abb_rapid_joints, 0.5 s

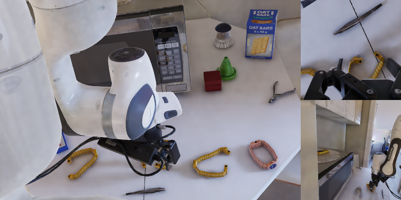R joints 7 20 -5 -155 8 174 16, 389 -1 15, 0 0 -100, 32 95 0, 88. Camera -101 -184 691, 71 23 -66, 17 -97 -15
MoveAbsJ [7.1,19.5,-5.1,-155.0,7.8,174.4,15.5], vmax, fine, tool0;
g_MoveTo 87.6;

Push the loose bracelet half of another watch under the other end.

MoveAbsJ [6.2,19.8,-4.0,-154.9,8.2,174.8,15.3], vmax, fine, tool0;
g_MoveTo 87.8;
